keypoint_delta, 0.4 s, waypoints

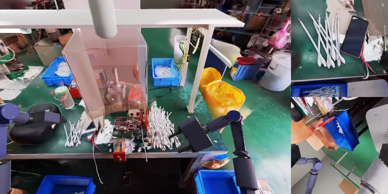R 147 619 345, -81 57 -13, 56 69 -46, 81. L -467 591 451, 20 84 50, 97 -25 2, 82. Base. Camera 793, 0 67 74, 100 0 0

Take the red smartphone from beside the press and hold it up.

R458417505494476516480484493 L500500500 B500500500
